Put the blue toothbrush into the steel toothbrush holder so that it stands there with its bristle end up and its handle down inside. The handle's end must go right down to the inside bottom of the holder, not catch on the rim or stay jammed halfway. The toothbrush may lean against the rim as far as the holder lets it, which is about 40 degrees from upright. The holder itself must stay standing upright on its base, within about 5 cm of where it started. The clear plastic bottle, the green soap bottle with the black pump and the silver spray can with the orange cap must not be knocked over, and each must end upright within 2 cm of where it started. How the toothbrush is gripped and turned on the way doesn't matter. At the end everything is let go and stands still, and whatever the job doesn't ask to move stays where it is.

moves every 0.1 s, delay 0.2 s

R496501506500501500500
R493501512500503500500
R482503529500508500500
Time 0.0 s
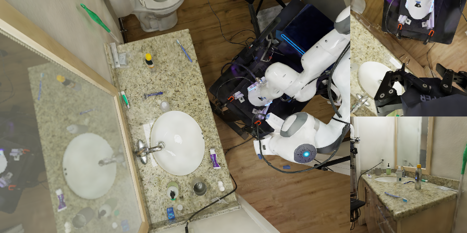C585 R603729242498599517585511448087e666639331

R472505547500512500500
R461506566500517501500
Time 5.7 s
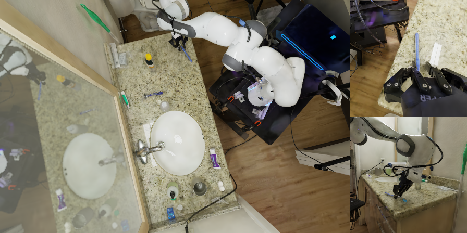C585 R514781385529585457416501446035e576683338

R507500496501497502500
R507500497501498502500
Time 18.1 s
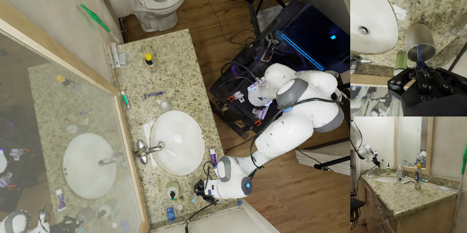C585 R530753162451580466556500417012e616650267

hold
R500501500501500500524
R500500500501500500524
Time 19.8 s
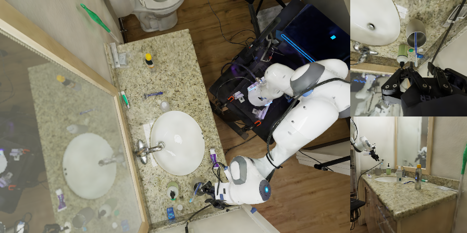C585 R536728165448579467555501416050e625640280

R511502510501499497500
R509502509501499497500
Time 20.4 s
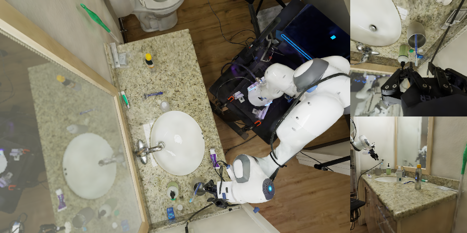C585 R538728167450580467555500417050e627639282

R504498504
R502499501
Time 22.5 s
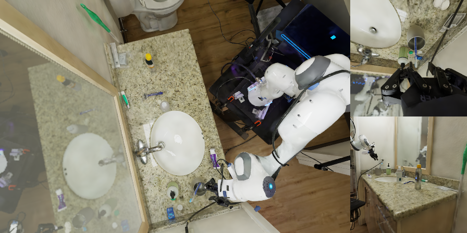C585 R540728168451581467556499417050e627638283

done
